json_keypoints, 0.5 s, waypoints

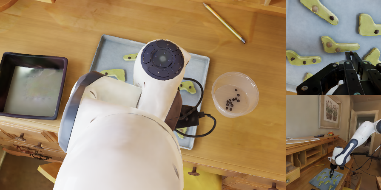R 636 -8 33, 20 5 -98, -26 97 -1, 5. Camera 323 -14 843, 36 3 -93, 8 -100 0
{"arm": {"points": [611.9, -13.1, 150.2, 639.4, -19.9, 32.9, 632.8, 4.5, 32.7]}}

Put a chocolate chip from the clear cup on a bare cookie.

{"arm": {"points": [611.1, -12.4, 149.1, 636.8, -15.8, 31.5, 631.4, 3.7, 31.5]}}
